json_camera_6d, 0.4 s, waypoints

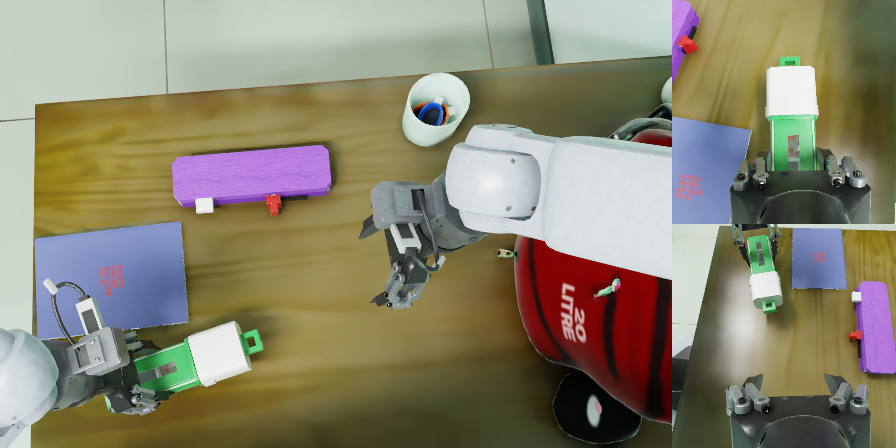R 39 55 1067, -38 32 87, -15 -95 28, 80. L -226 194 1154, 36 15 92, 32 91 -27, 56. Camera 1229, 0 -28 -96
{"right": {"position": [0.039, 0.055, 1.067], "rotation": [-0.911, 0.025, -0.411, -0.152, -0.948, 0.280], "gripper": 0.080}, "left": {"position": [-0.226, 0.194, 1.154], "rotation": [0.875, -0.394, -0.282, 0.322, 0.907, -0.270], "gripper": 0.056}}

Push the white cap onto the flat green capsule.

{"right": {"position": [0.039, 0.054, 1.067], "rotation": [-0.911, 0.026, -0.413, -0.153, -0.948, 0.280], "gripper": 0.081}, "left": {"position": [-0.290, 0.247, 1.168], "rotation": [0.873, -0.446, -0.200, 0.389, 0.882, -0.266], "gripper": 0.015}}
